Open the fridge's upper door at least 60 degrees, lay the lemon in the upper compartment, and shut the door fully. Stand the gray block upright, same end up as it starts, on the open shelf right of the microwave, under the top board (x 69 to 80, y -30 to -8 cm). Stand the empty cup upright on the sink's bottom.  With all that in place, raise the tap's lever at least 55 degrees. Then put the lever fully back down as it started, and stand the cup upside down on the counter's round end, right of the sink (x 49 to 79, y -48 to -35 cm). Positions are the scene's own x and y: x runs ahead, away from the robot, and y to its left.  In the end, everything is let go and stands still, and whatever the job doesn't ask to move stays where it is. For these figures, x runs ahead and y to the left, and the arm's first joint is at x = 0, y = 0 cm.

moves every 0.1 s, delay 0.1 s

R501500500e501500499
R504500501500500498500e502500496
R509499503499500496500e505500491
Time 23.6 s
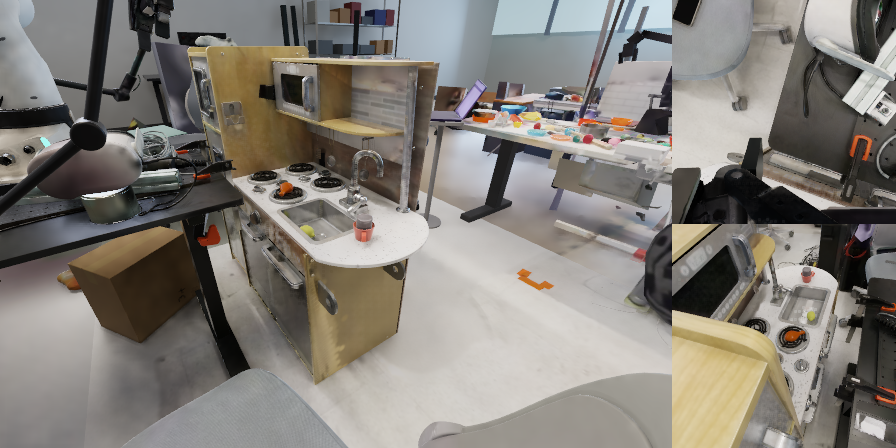C529 R407498427499593462424524560088e300403410

R515499505499500493500e508501485
R522498508499499489500e513501478
R528498512499499486500e517501473
R533499517500499484500e522502469
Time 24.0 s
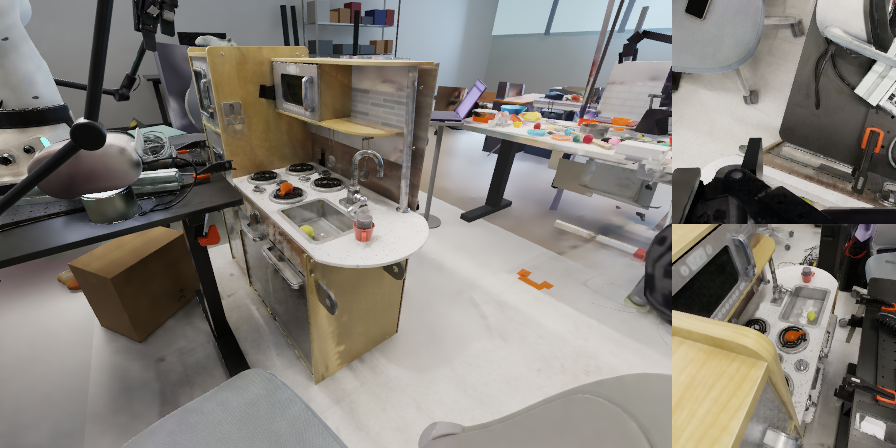C529 R411498428505592461425529559088e302403407

R536500524501499482500e527502466
R538501530503498481500e532503465
R539503538505497480500e537503465
R538504545508497479500e542504466
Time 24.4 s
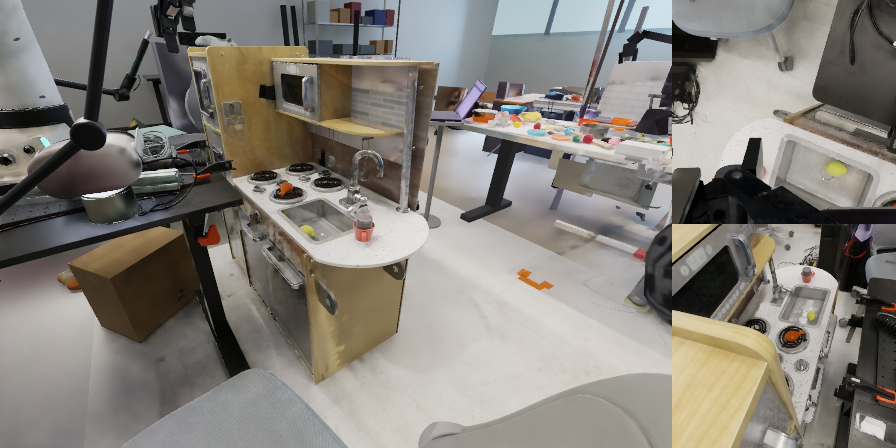C529 R421497434522590462429542557088e309403398

R537506554510496479500e547505468
R533509562513495479500e552506470
R527512570515493481500e557507474
R520515578518492483500e560508479
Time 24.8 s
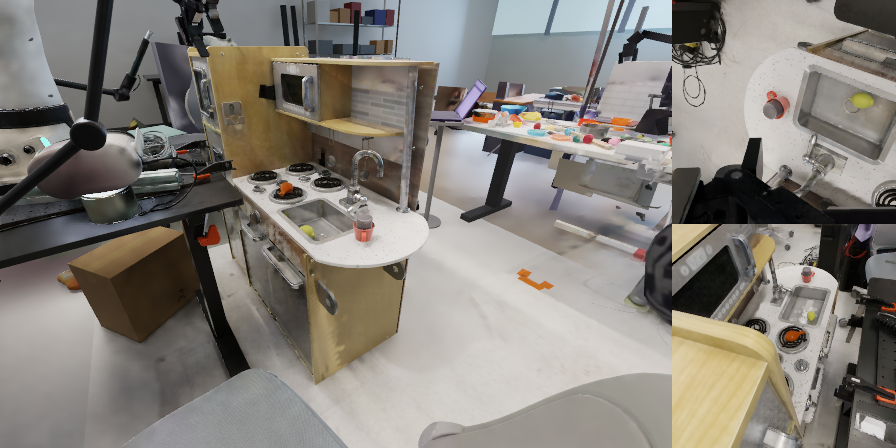C529 R432499450543585471437551558088e323405389

R511518584520491485500e563509485
R502521588522490487500e565509491
R491524591523488490500e565510497
R480528591523487494500e565511503
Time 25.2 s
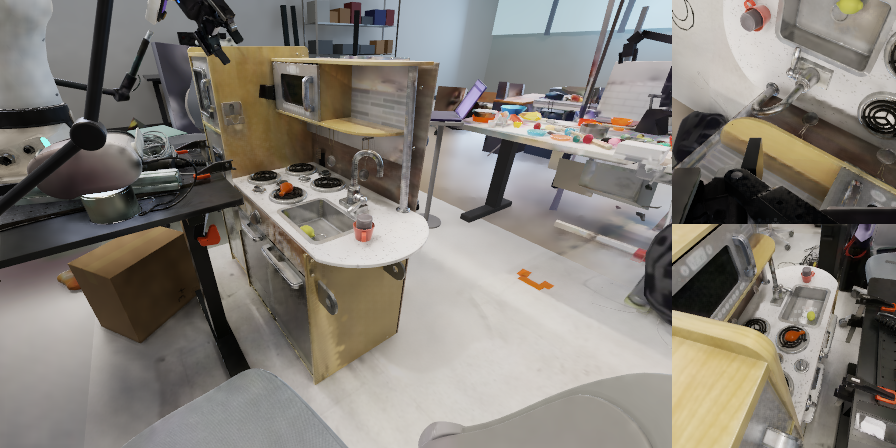C529 R436503474559580493439550561088e341407385

R468531590523486497500e564511509
R458533586523486501500e562511515
R449534581522485504500e558511520
R442536573520485506500e554511525
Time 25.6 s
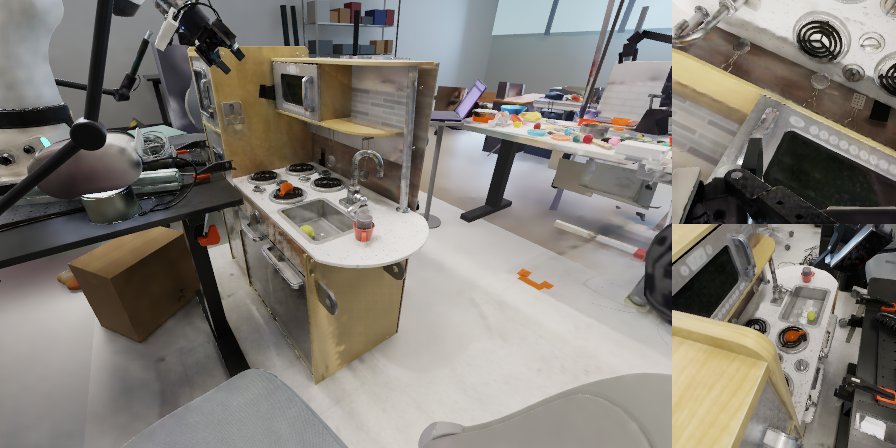C529 R426512501561577520431538561088e359410387

R437536564518485508500e550511528
R434536555516486510500e545510530
R432535546514486511500e540510532
R434534537512487511500e535509532
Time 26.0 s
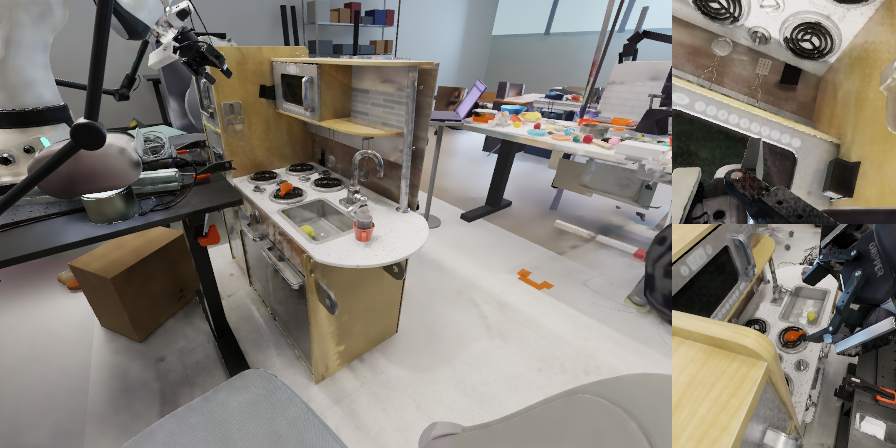C529 R407522521550575543419522555088e374413395

R437532529509488511500e530508531
R442529521507489511500e525507529
R449525515505490510500e520506526
R458521510504492509500e515505521
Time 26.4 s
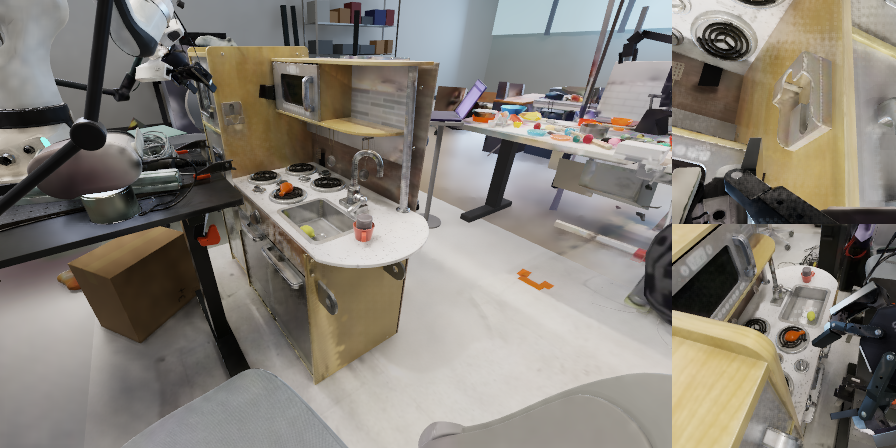C529 R388531529536575556411508545088e382415404

R468516506503494507500e511504517
R479511503502496505500e507503512
R488507502501497503500e504501507
R494504501
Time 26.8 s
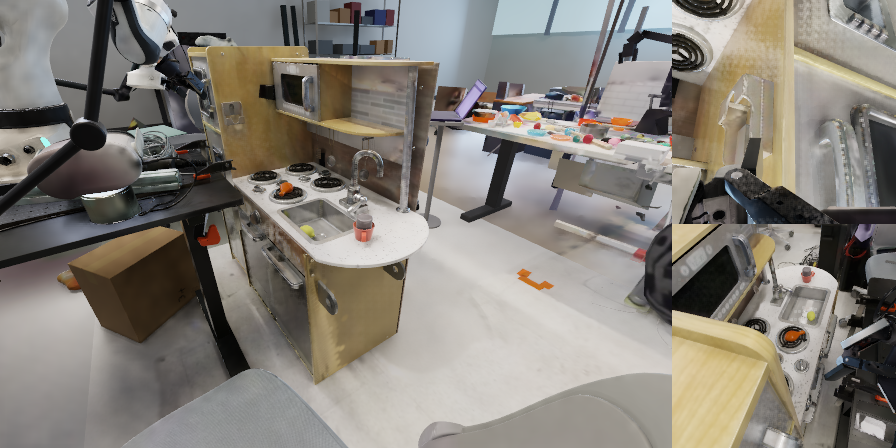C529 R379535531528575560408502540088e386416409

R497503500
R499502500
R499502500
R499502500
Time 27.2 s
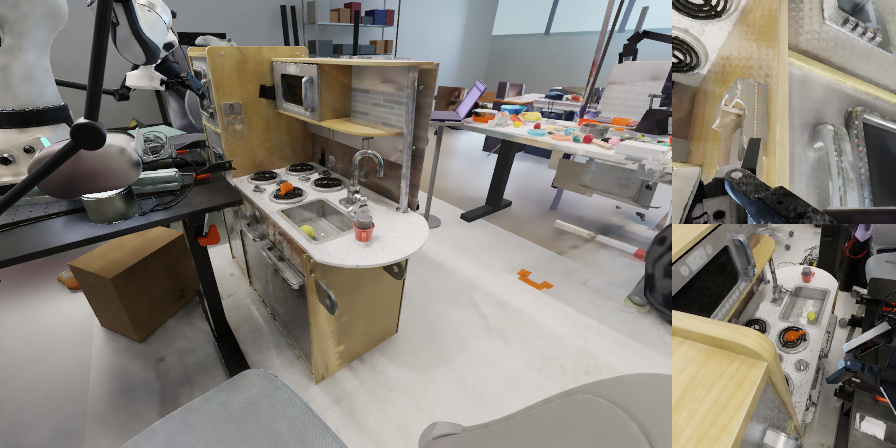C529 R378536531527576560408501539088e386416409

R499502501
hold
hold
hold
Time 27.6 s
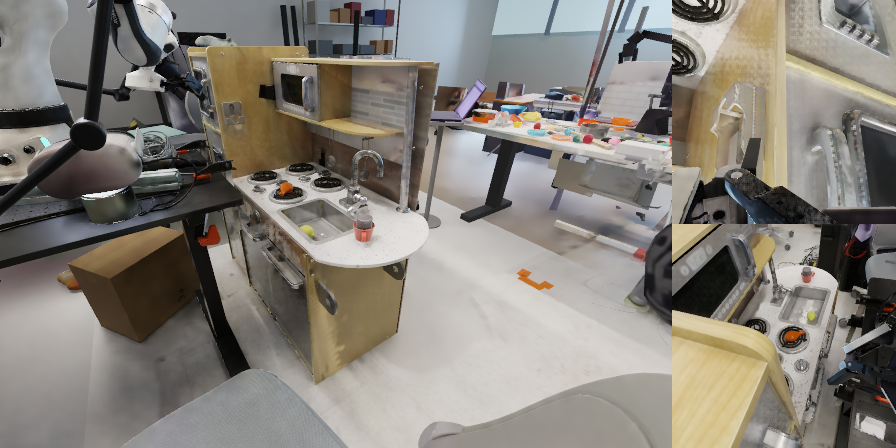C529 R378537531526576560408500539088e386417409

hold
hold
hold
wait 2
R502502507500500500477
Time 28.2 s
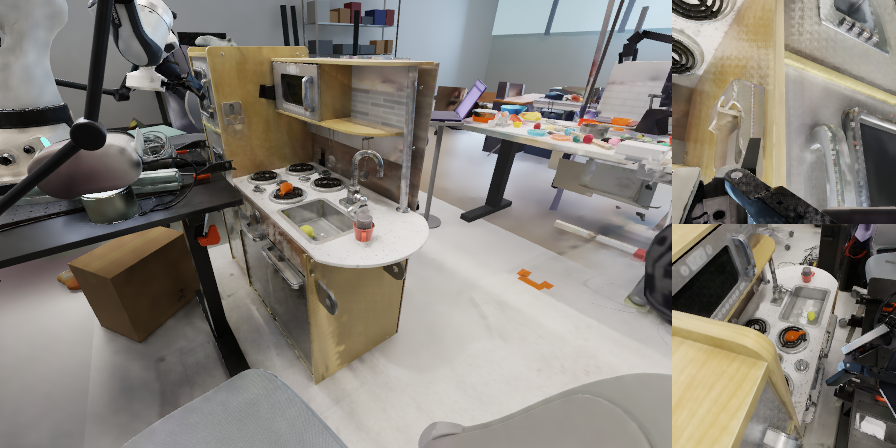C529 R378536532526575561408500539088e387417410

R503503516500500500477
R505504523500500500460
R505504529500500500467
R505504529500501500476
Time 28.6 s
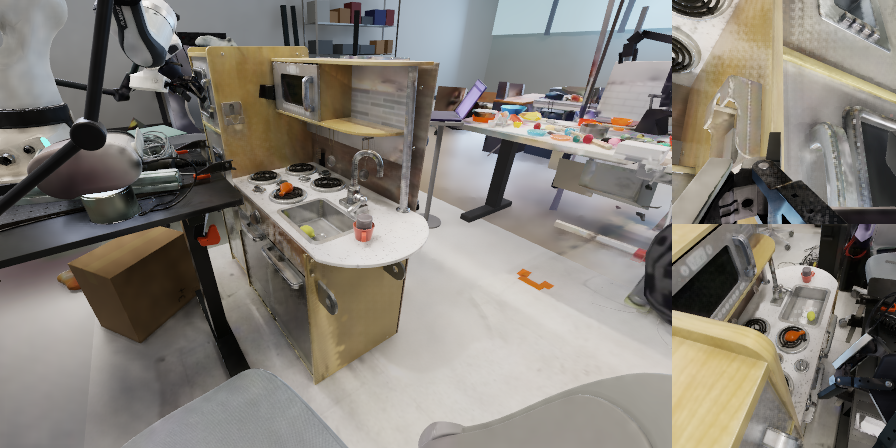C529 R378537535525575561408500538062e388417414

R505503528500501500485
R505503524500502500494
R505503520
R505503515499503501500
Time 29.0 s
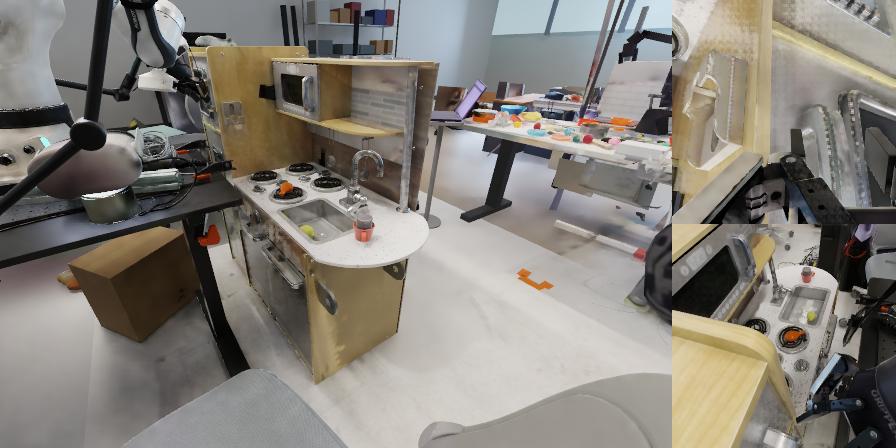C529 R380538543525575562407500537043e391418421

R504503512499503501500
R502503509499503501488
R500503506499502501488
R497504504499502501491
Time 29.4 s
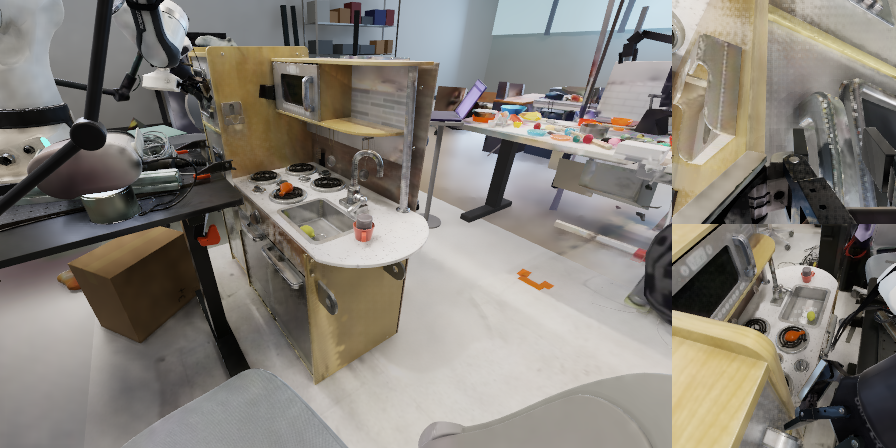C529 R380538547525575562407500537035e391419424

R495504502
R490503499499501501500
R486503496
R477503493499499501500
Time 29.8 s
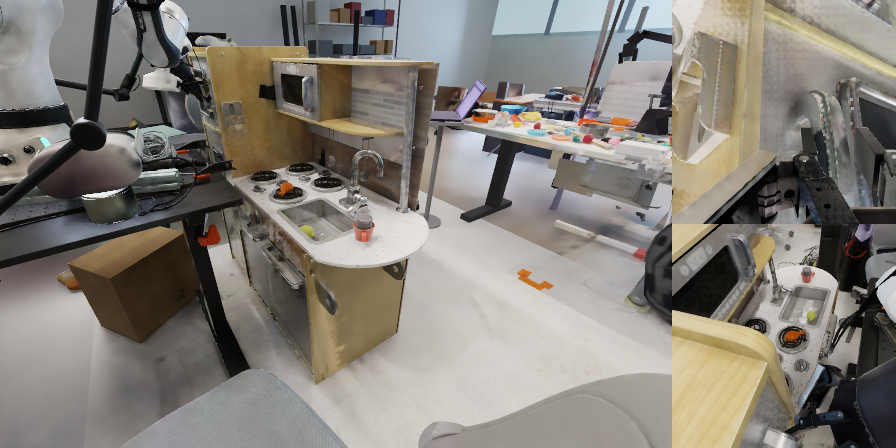C529 R380538547525575562407500537031e392419425

R469502490499498501500
R464501489500497501500
R462499490500496500500
R466497491501497500500
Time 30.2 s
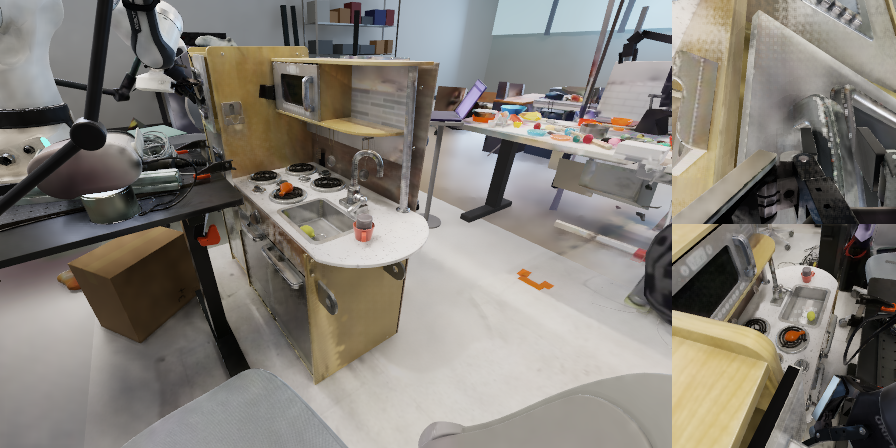C529 R373539545522576561406500534031e391418425

R472496493
R480496494501499499500
R486497495
R488495491501500500508
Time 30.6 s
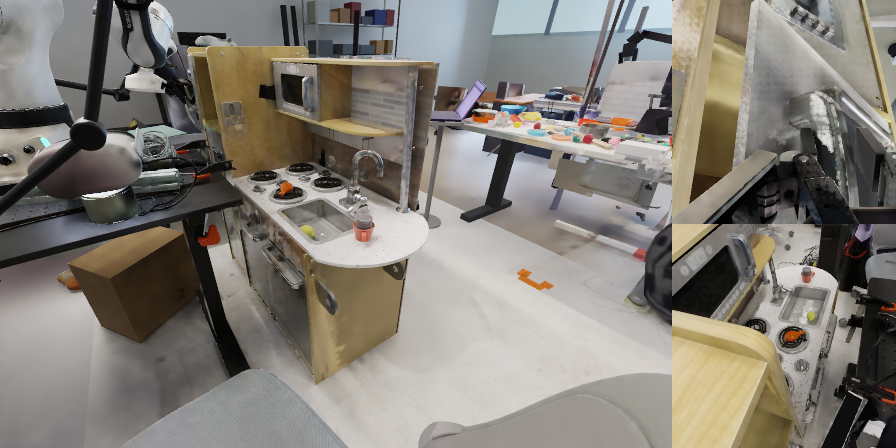C529 R367539544520576562405500531031e391418425

R488494487501500500508
R491487475500505505505e488492470
R497482465499510510500e480488456
R502478456498515515500
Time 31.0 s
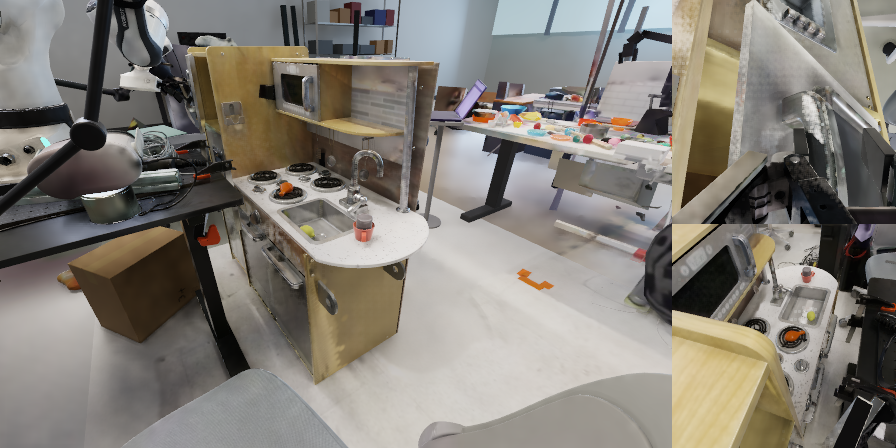C529 R364537541519576563405497531039e389417422

R505477452497517517500
R509474455496517517490
R512470461496516517490e442474455
R517465469496515517481e431470465
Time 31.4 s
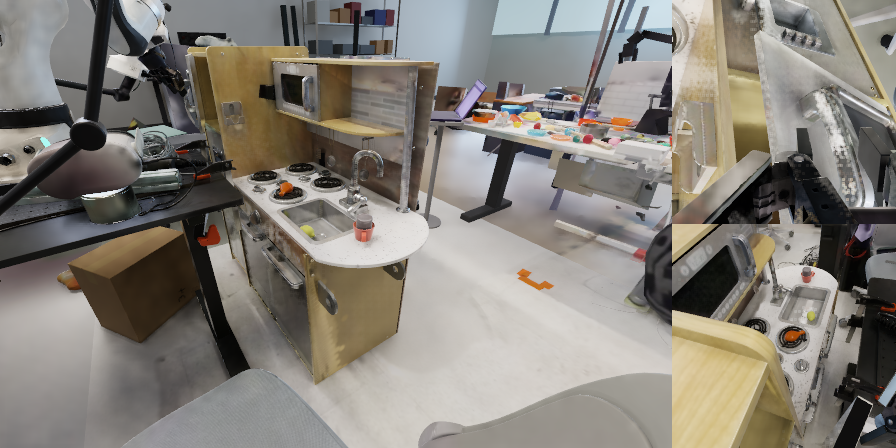C529 R366529531514580559414481547032e380413408

R513476478496510510488e441472485
R508490484496506504491e455476501
R500502488496502501500e469481512
R500497490496503504500
